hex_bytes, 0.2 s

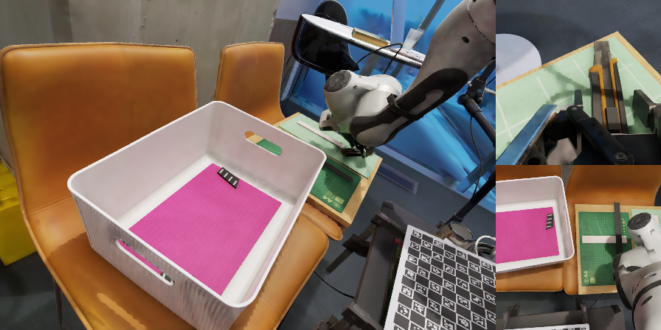R 516 398 750, 69 66 31, 42 -1 -91, 56. Camera 440, 17 60 79, 96 -27 0

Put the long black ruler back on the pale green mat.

85E8097757C47A3872574
